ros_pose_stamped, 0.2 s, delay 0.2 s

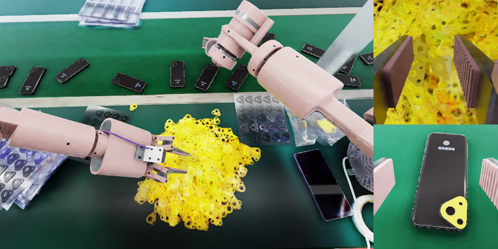R 724 -261 39, 79 -19 -59, -24 -97 -1, 64. L 306 -115 75, 4 -65 -76, -97 17 -19, 32. Camera 195 -128 497, 44 0 -90, -3 -100 -1
right_pose: {position: {x: 0.7236, y: -0.2612, z: 0.0390}, orientation: {x: 0.884, y: -0.108, z: 0.451, w: 0.050}}
right_gripper: {position: 0.0637}
left_pose: {position: {x: 0.3062, y: -0.1147, z: 0.0751}, orientation: {x: 0.580, y: -0.738, z: 0.282, w: 0.198}}
left_gripper: {position: 0.0318}

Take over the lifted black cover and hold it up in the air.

right_pose: {position: {x: 0.7237, y: -0.2660, z: 0.0293}, orientation: {x: 0.883, y: -0.119, z: 0.451, w: 0.056}}
right_gripper: {position: 0.0643}
left_pose: {position: {x: 0.3062, y: -0.1146, z: 0.0750}, orientation: {x: 0.580, y: -0.738, z: 0.282, w: 0.198}}
left_gripper: {position: 0.0333}
